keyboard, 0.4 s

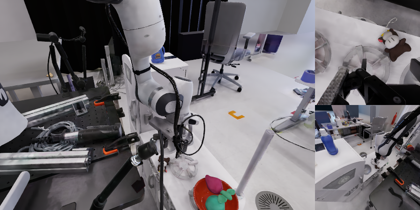R 62 597 517, -9 98 -15, -64 6 76, 74. Camera 701, 0 55 83, 100 0 0

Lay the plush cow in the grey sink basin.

> a11 f4 w11 q5 j1 x1
